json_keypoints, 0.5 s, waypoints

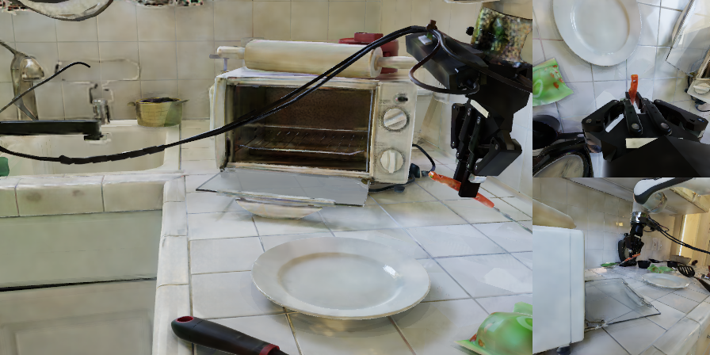R 719 -138 112, -2 23 -97, 34 91 22, 17. Camera 172 -631 330, 45 85 -29, 88 -47 0
{"arm": {"points": [721.1, -166.1, 228.7, 712.8, -154.8, 108.1, 725.4, -121.1, 116.0]}}

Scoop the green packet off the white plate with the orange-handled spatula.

{"arm": {"points": [680.6, -151.5, 219.5, 685.7, -136.7, 100.1, 692.1, -118.2, 104.4]}}
